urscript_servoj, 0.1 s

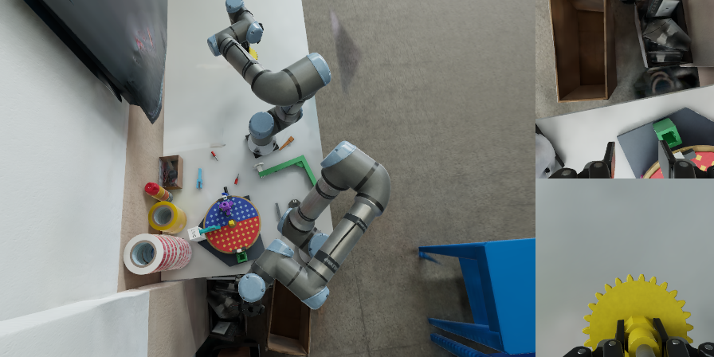R joints -171 -78 -120 -74 84 128, -106 -703 199, -12 1 -99, 48 87 -5, 28. L joints -64 -58 -121 -91 90 -34, 297 300 271, 1 0 -100, 86 -51 1, 41. Camera 219 244 1429, -11 -24 -96, -91 42 0
servoj([-2.9911, -1.3528, -2.0939, -1.2832, 1.4577, 2.2265]) # right
rq_move(173) # right
servoj([-1.1243, -1.0087, -2.1167, -1.5867, 1.5657, -0.5961]) # left
rq_move(136) # left

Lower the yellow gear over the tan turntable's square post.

servoj([-2.9343, -1.3105, -2.1017, -1.3103, 1.4721, 2.2757]) # right
rq_move(255) # right
